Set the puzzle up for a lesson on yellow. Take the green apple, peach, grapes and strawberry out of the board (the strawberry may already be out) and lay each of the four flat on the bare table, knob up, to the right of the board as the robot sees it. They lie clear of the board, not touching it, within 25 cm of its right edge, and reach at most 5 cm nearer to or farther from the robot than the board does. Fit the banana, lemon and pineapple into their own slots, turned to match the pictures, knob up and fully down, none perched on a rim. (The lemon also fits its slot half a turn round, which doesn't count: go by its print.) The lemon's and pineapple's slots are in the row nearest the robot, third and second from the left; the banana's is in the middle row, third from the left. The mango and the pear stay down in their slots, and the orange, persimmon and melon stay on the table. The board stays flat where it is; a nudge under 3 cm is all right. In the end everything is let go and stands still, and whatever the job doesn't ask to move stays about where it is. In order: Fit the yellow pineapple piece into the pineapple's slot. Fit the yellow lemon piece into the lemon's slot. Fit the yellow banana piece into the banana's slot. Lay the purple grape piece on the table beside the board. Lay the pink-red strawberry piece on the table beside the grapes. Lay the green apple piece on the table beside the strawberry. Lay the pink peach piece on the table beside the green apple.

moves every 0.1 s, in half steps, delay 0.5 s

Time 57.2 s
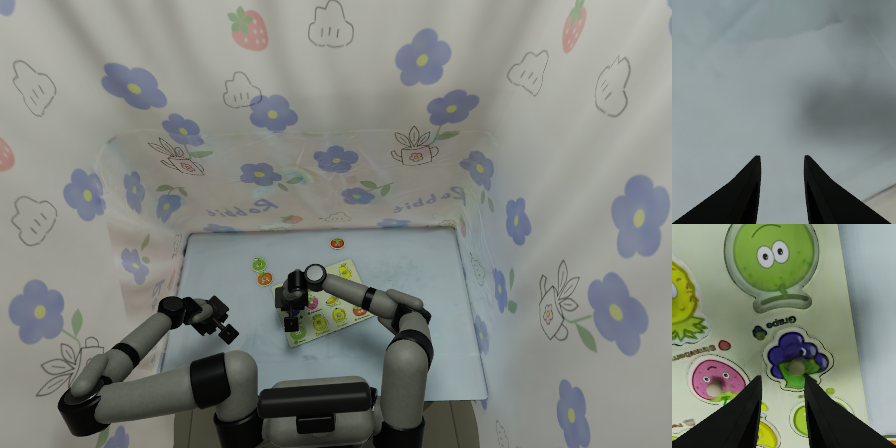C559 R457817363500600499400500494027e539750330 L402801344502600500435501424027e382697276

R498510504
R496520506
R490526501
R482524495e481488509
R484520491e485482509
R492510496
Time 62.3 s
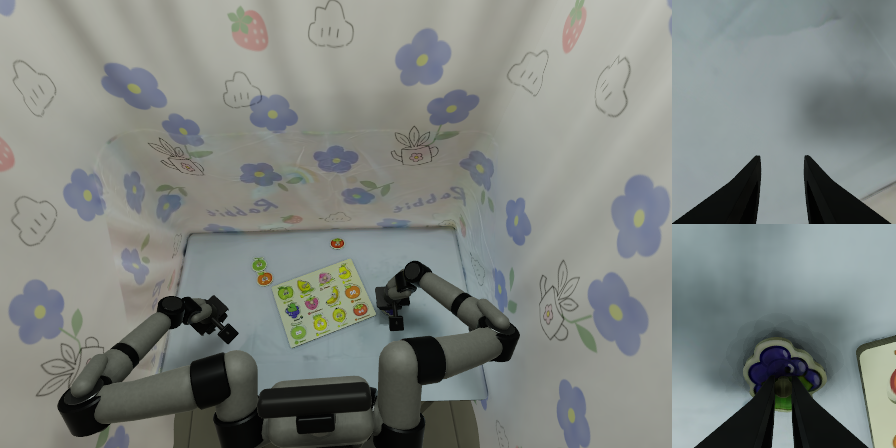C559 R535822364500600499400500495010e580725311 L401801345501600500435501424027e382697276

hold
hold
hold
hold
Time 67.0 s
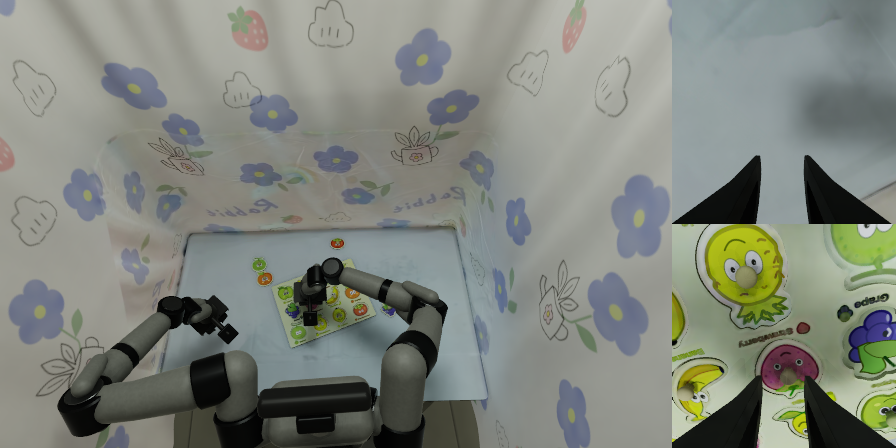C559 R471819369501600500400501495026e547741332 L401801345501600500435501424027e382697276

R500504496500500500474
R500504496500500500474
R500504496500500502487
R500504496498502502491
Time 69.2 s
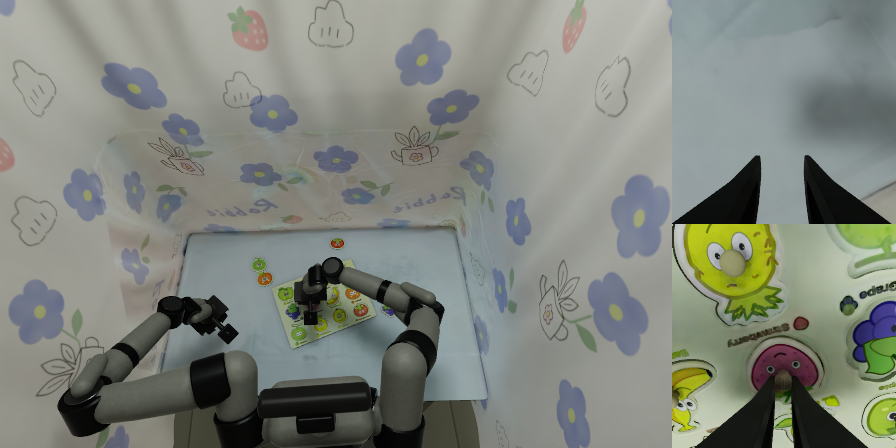C559 R471820369499600498400499495010e548741331 L401801345501600500435501424027e382697276

R622490537
R626490537
R626492539
R620494537
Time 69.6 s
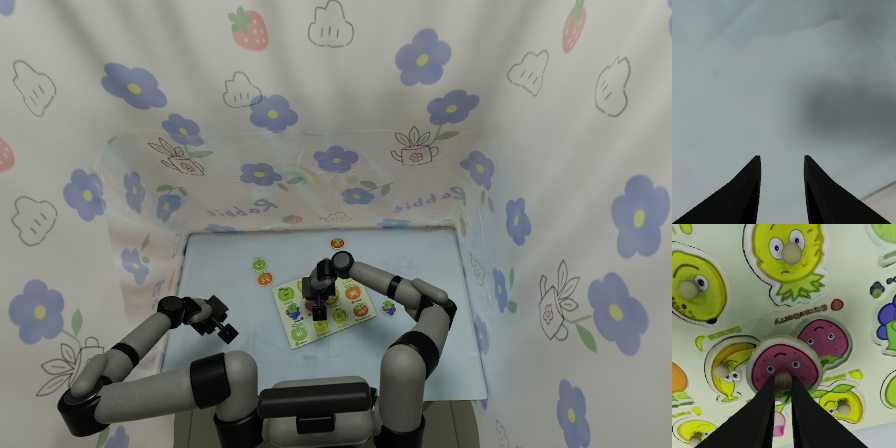C559 R483814371500600498400500495010e555736330 L401801345501600500435501424027e382697276

R610496532
R595502525
R587508525e519508485
R565522518e511522491
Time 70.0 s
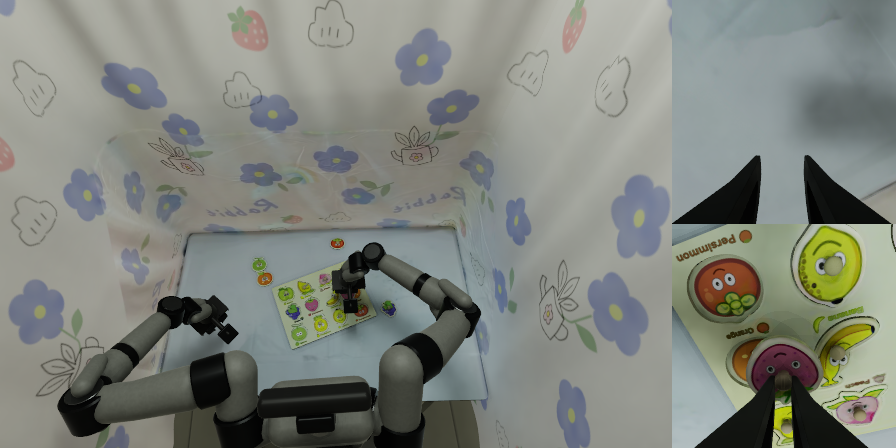C559 R504813375499600497400499494010e565731326 L401801345501600500435501424027e382697276

R547532511
R522538503
R504538502
R490524507
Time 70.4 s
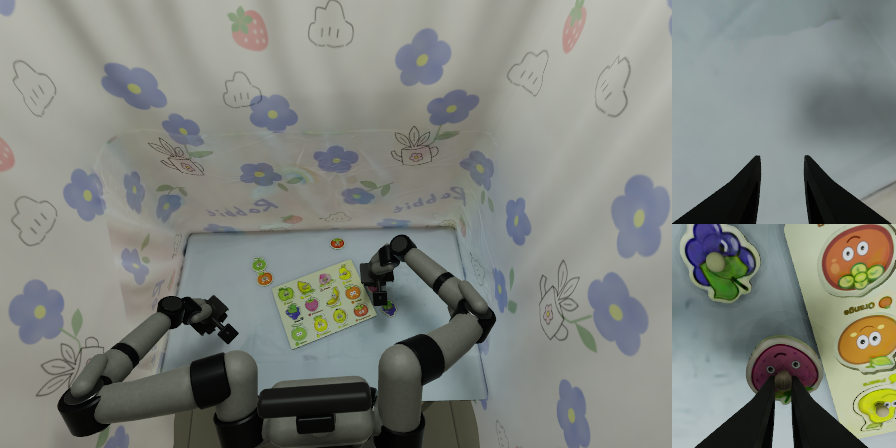C559 R527813382499600499400499495010e571728322 L401801345501600500435501424027e382697276

R486516507
R490504507
R492500508
R492500504
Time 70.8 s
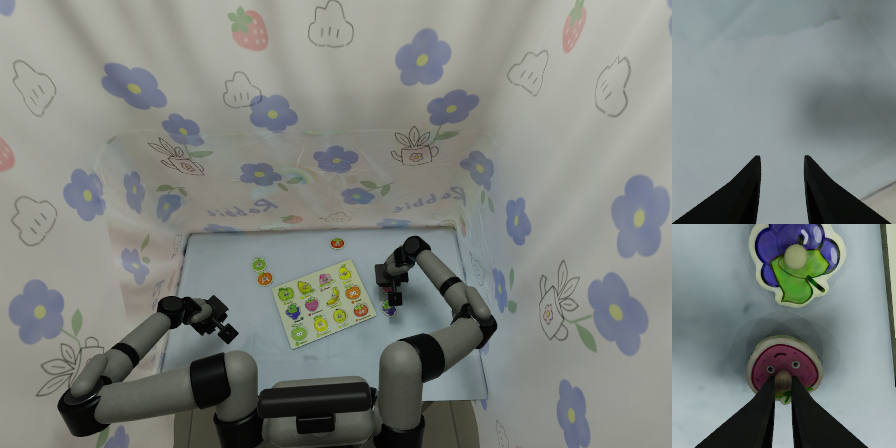C559 R536820382501600499400501496010e572732321 L401801345501600500435501424027e382697276

R492500504
R492500504
R492500506
R492500504
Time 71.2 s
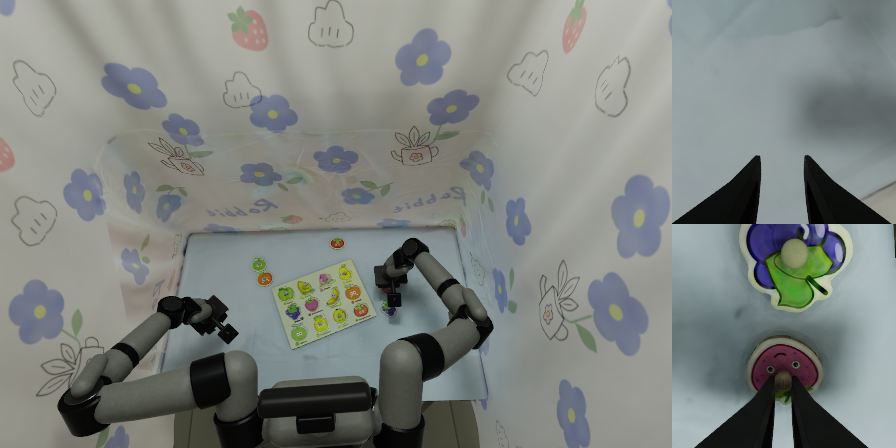C559 R535822383500600499400500495010e571734321 L401801345501600500435501424027e382697276

R494500502
hold
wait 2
R500500500500502500518
R500500500500502500518
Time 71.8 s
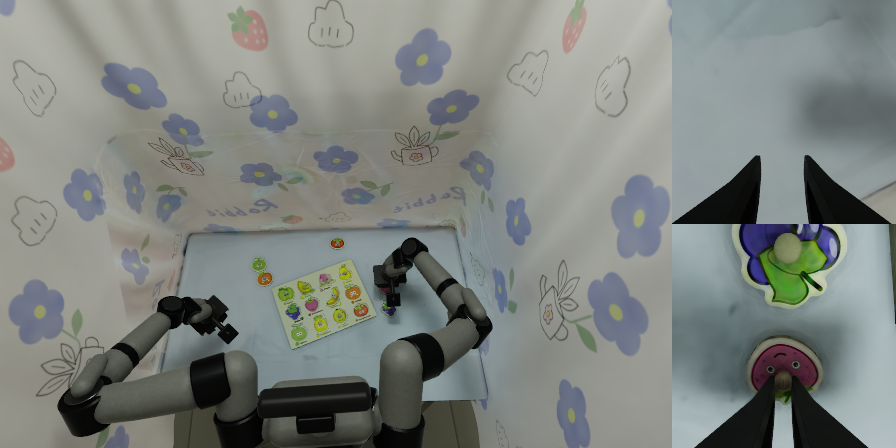C559 R534822383500600499400500495010e570735321 L401801345501600500435501424027e382697276

R502498500502500498515
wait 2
R506500500
R504500500
R502488500
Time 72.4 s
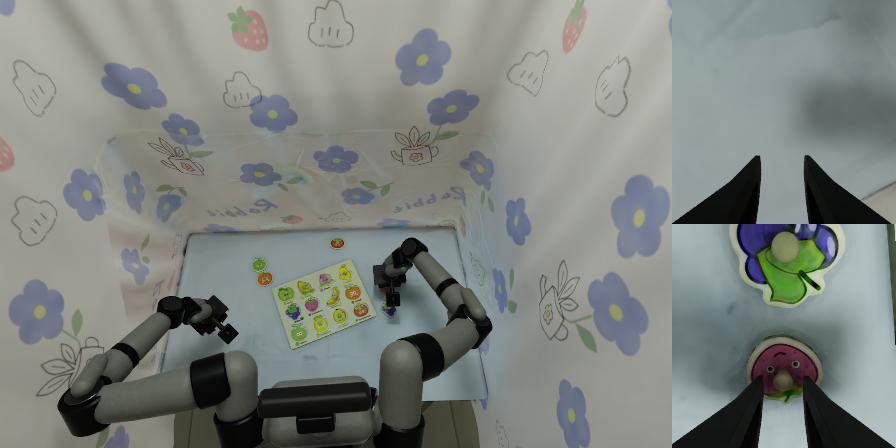C559 R534822384499600500400499495026e570735321 L401801345501600500435501424027e382697276

R504478500
R492458500500504500500
R480440505502506500500
R442446503502514500500
R414458499502520498500
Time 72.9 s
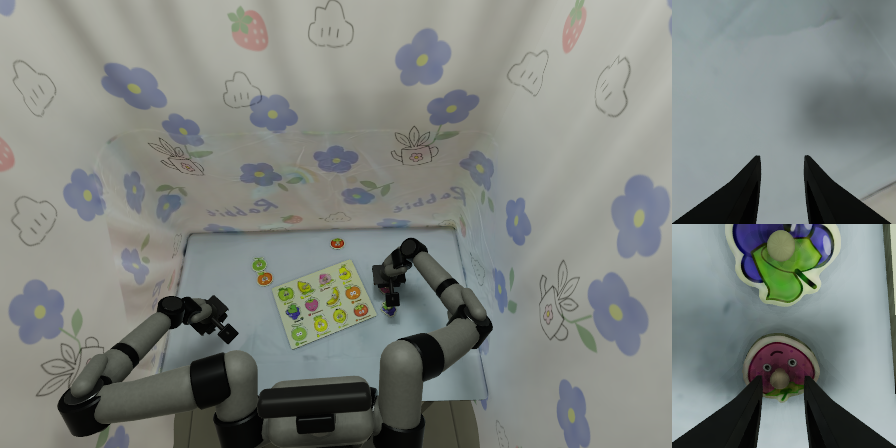C559 R534822383499600499400499495026e571734321 L401801345501600500435501424027e382697276

R383478488500526500500
R367484487502532502500
R361488484502538502500
R363490482500540500500e459550520
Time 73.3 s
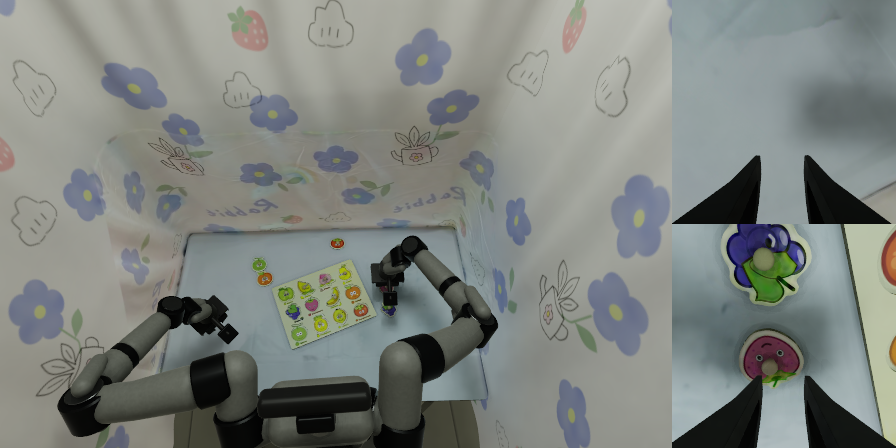C559 R531815382499600499400499500026e572730321 L401801345501600500435501424027e382697276

R361494480498540502500e445556523
R359498478498538504500
R363494482500538502500
R363492482502536502500
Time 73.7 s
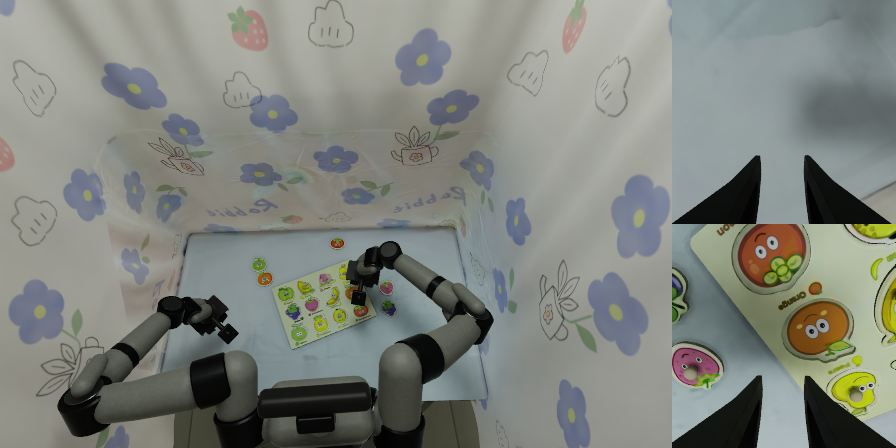C559 R510812380500600500403500523026e569731323 L401801345501600500435501424027e382697276

R371494483502530502500
R385498486500524502500e404506531
R404504491500518500500e412492527
R412500501502514502500
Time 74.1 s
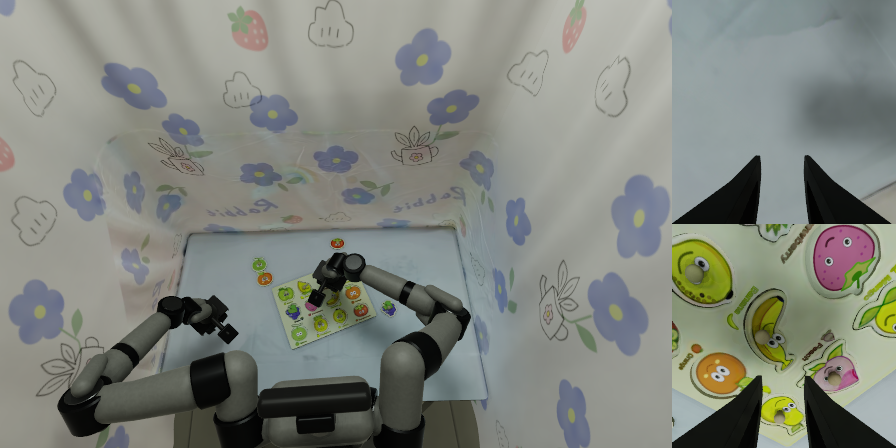C559 R482811377501600499417501555026e556740328 L401801345501600500435501424027e382697276

R431502514504508504500
R451514515504504502500
R473520513e468490506
R483516511e478486507
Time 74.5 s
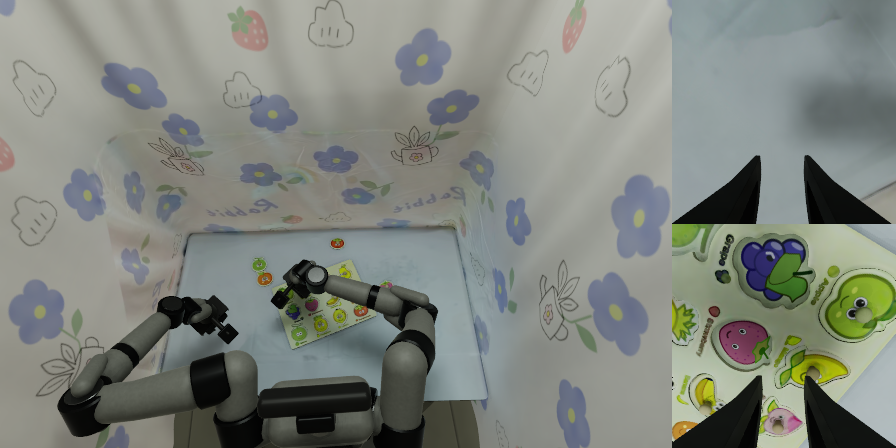C559 R463813374501600498427502569026e542746332 L401801345501600500435501424027e382697276

R488500507
R488492507
R492492506
R494494504
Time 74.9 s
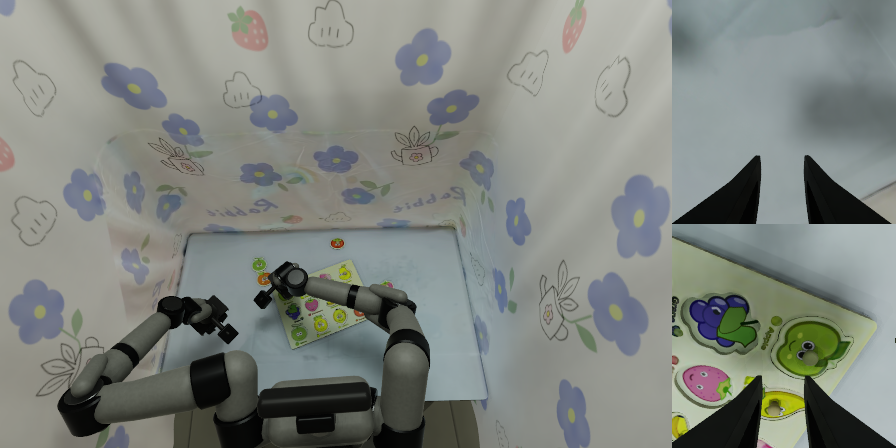C559 R452815375501600499432501573026e530746334 L401801345501600500435501424027e382697276

R494494504
R494492504
R494494504
R496496502
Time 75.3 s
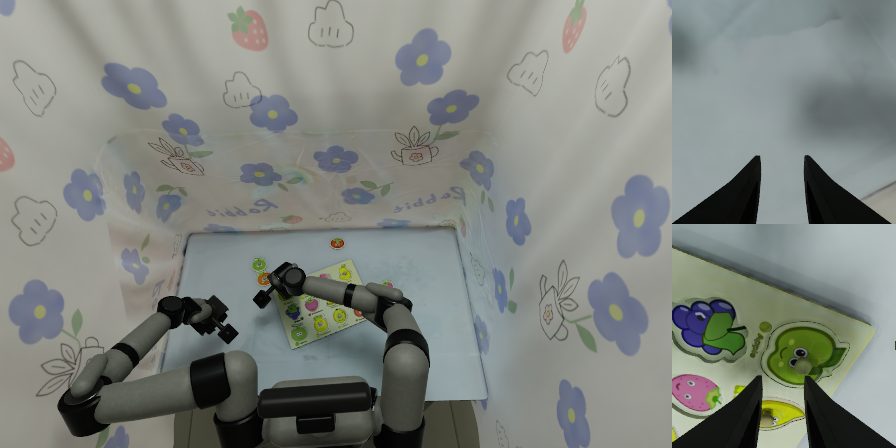C559 R451817376501600499432501574026e528745334 L401801345501600500435501424027e382697276

hold
hold
hold
R498510502
R494520502
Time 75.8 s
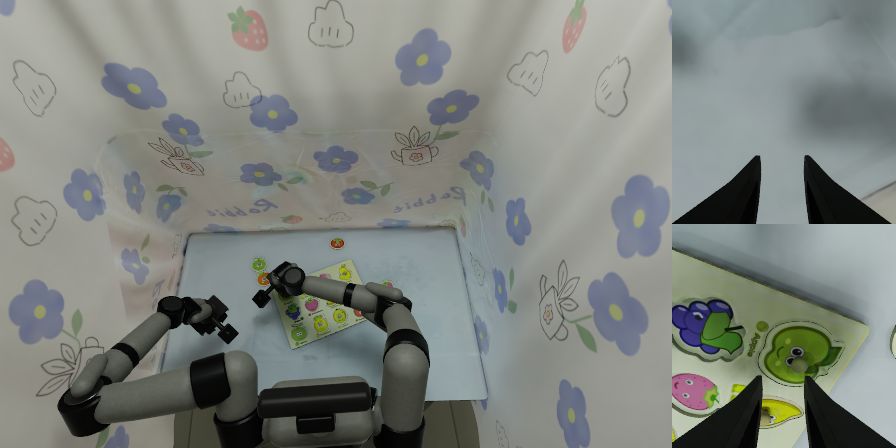C559 R450817376500600500432501573026e528744335 L401801345501600500435501424027e382697276

R492526504
R486528503
R490520503
R492512504
R496504502e494492502
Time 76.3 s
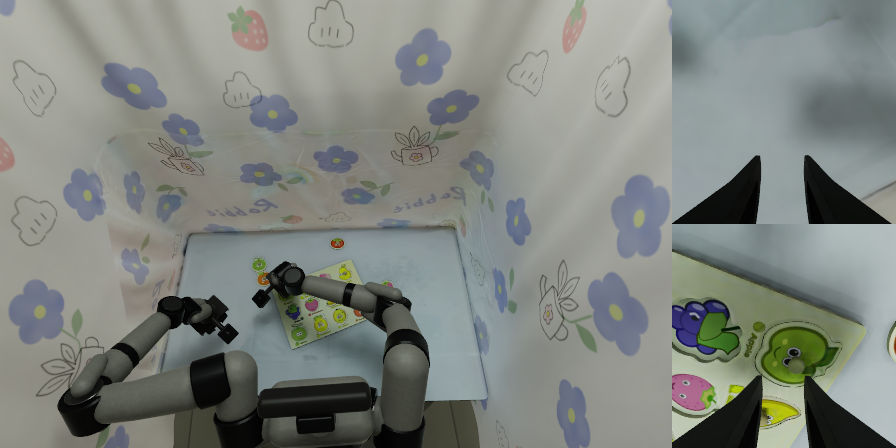C559 R450817377500600500432500573026e527745334 L401801345501600500435501424027e382697276

Re498492504
R500500500500500500474
R500500500500500500474
R500502500500500500487
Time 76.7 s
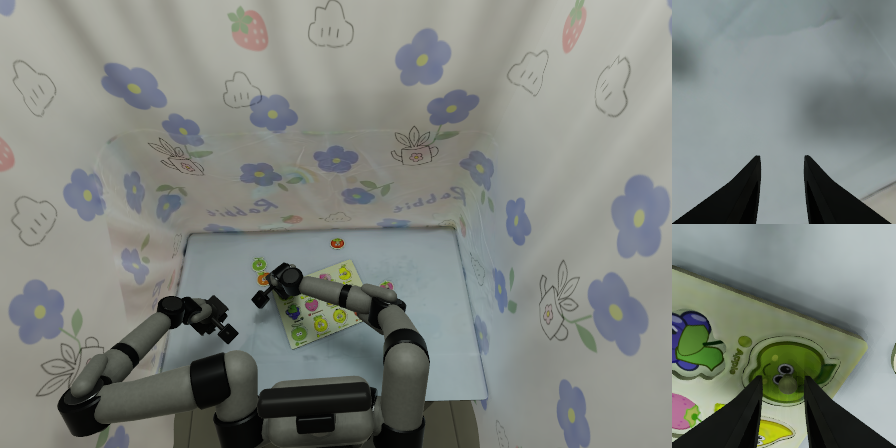C559 R449822377501600499432501573026e524746334 L401801345501600500435501424027e382697276

R500502498500500500490
R500502498500500500490
R500500500500500500490
hold
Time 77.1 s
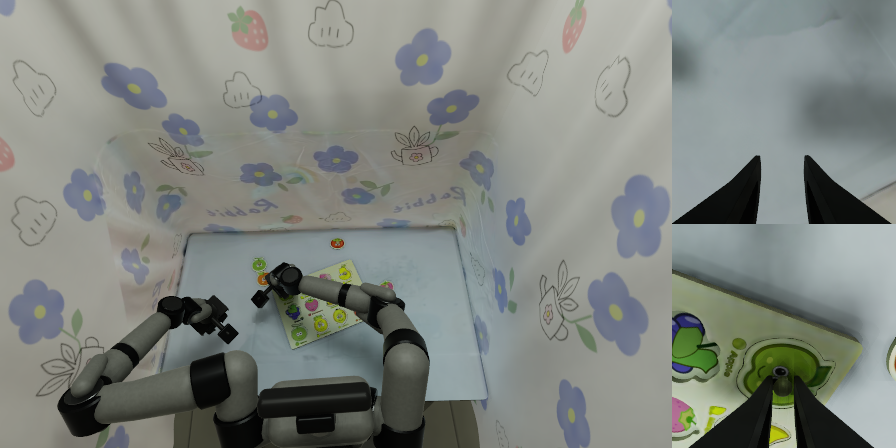C559 R448822378500600500432500573010e524745334 L401801345501600500435501424027e382697276

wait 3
R502498500
R502496500
R502494500
R502490500
R504478500
R504468500
R526462505
R545460511e541462510
R583472523e566460508
R602478534
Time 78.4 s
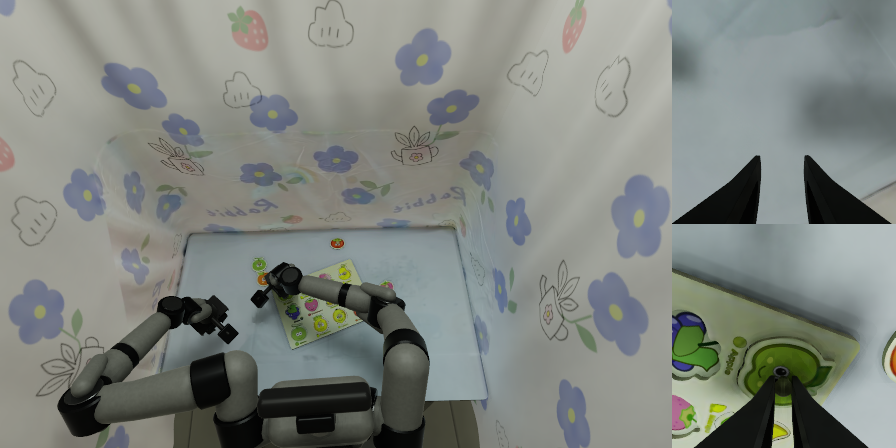C559 R448820378499600500432499573010e525744335 L401801345501600500435501424027e382697276

R620492537
R630496539
R634496539
R634496537
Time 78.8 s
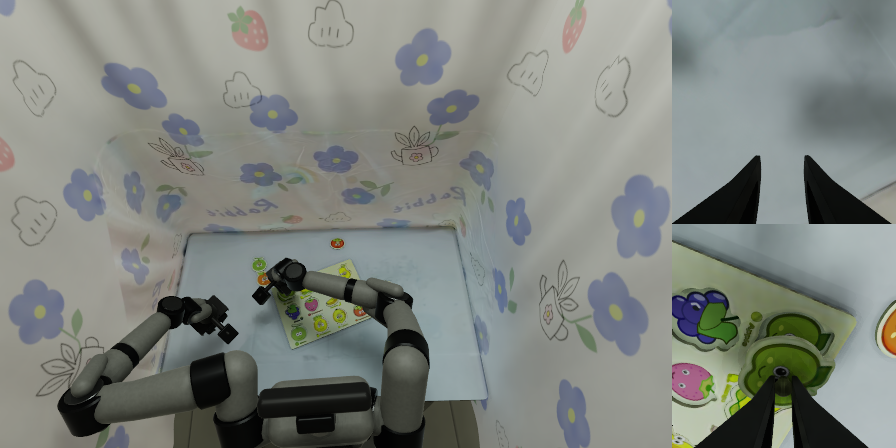C559 R454813379499600499431500573010e532740336 L401801345501600500435501424027e382697276

R632496539
R632496539
R632498537
R634498535
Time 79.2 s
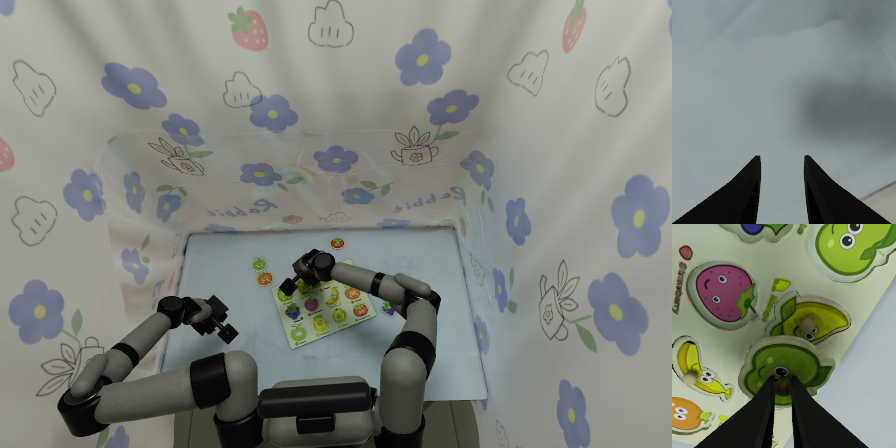C559 R474812384500600499431500573010e545735334 L401801345501600500435501424027e382697276

R626500533
R617500530e535498480
R601506526e525506483
R593516519
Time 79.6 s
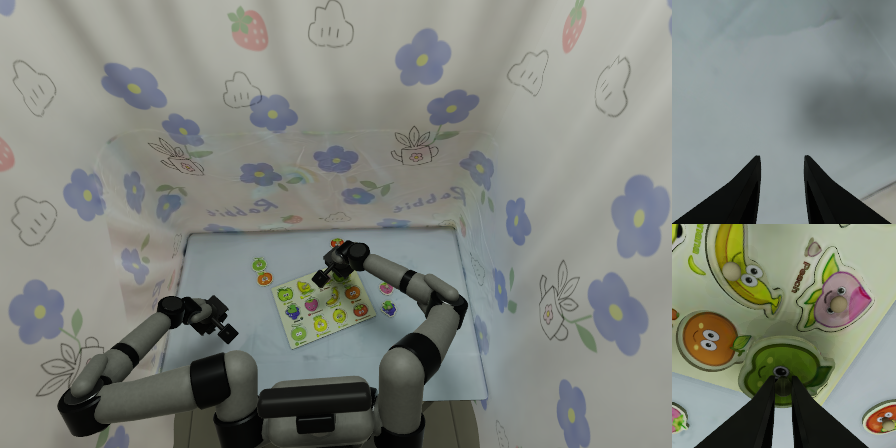C559 R501812392499600499431500572010e559730329 L401801345501600500435501424027e382697276

R576534510
R557538511
R530538508
R506540500
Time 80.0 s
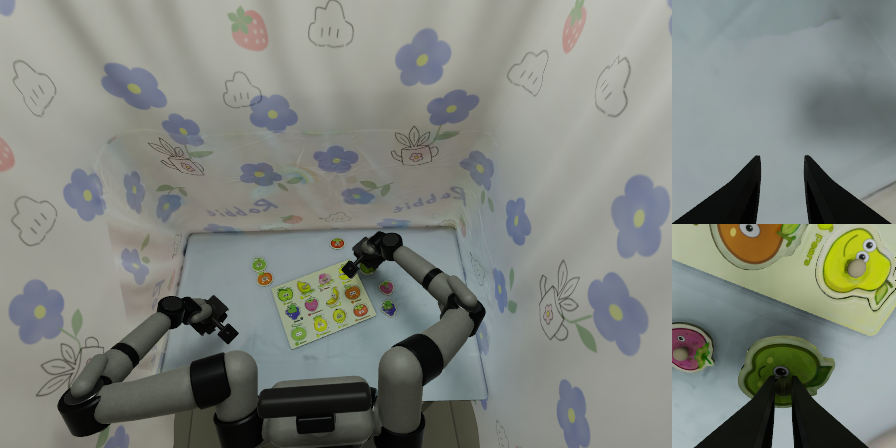C559 R523811399498600501432498573010e566728326 L401801345501600500435501424027e382697276

R492532498
R494520500
R500508502
hold
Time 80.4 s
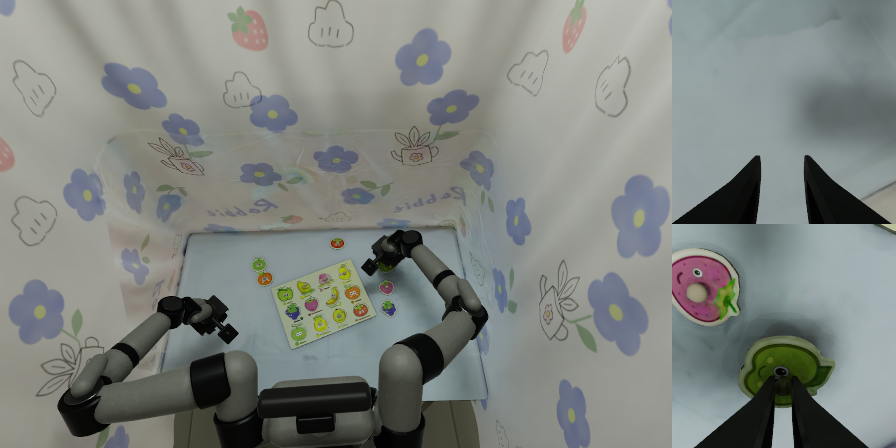C559 R536818401501600500433500574010e567730325 L401801345501600500435501424027e382697276

hold
hold
R500500502500500500517
R500500500500500500517
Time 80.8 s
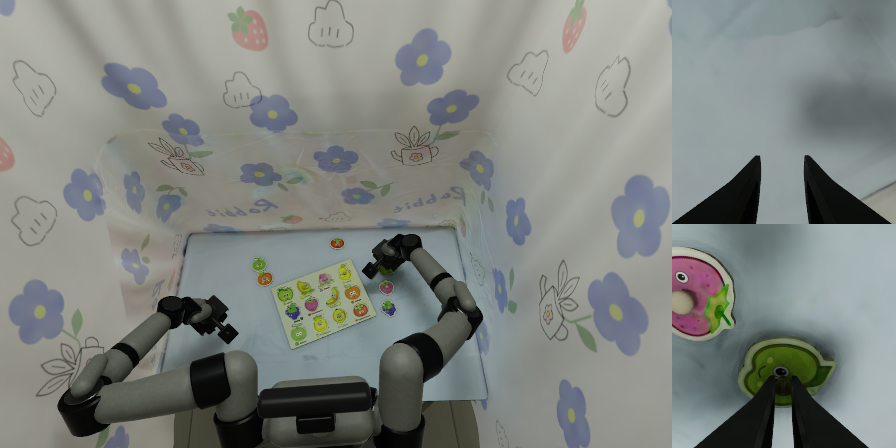C559 R535822401500600499432500573010e565733326 L401801345501600500435501424027e382697276

R500500500500500500515
hold
hold
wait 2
R502490500
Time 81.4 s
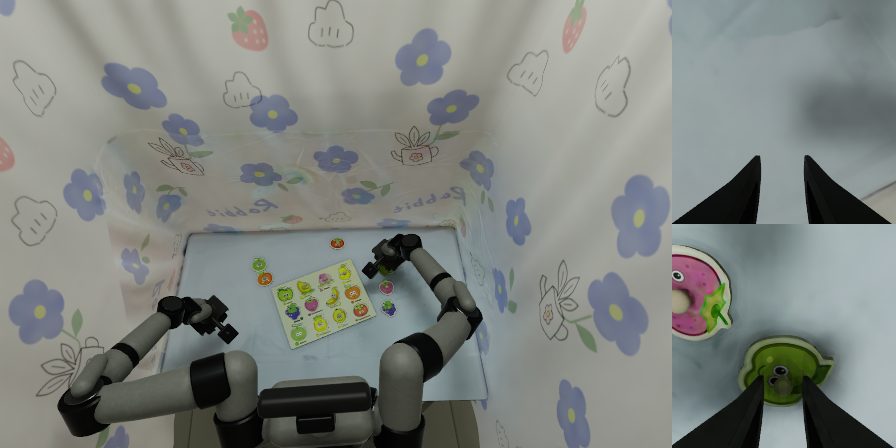C559 R535822401500600500432500573025e565733326 L401801345501600500435501424027e382697276

R502480500
R494458498
R488442495
R457444486
R427458474
R396478458
R382486455
